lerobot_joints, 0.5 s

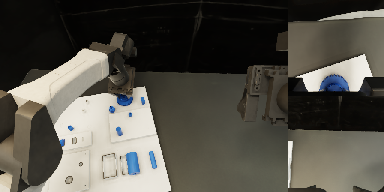R joints 1 72 70 -41 1 1, 336 -250 218, 73 -1 -68, -1 -100 0, 73. L joints -18 139 123 -50 -6 -12, 505 87 30, 41 -3 -91, -10 -100 -1, 34. Camera 131 -18 539, 59 5 -80, 3 -100 -3
{"right_j1.pos": 0.5, "right_j2.pos": 72.1, "right_j3.pos": 70.4, "right_j4.pos": -41.1, "right_j5.pos": 1.0, "right_j6.pos": 0.5, "right_grip.pos": 99, "left_j1.pos": -18.4, "left_j2.pos": 139.3, "left_j3.pos": 122.9, "left_j4.pos": -50.0, "left_j5.pos": -5.6, "left_j6.pos": -11.9, "left_grip.pos": 46}

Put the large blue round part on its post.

{"right_j1.pos": 0.5, "right_j2.pos": 72.1, "right_j3.pos": 70.4, "right_j4.pos": -41.1, "right_j5.pos": 1.0, "right_j6.pos": 0.5, "right_grip.pos": 99, "left_j1.pos": -18.1, "left_j2.pos": 135.1, "left_j3.pos": 125.5, "left_j4.pos": -54.2, "left_j5.pos": -6.3, "left_j6.pos": -11.8, "left_grip.pos": 26}
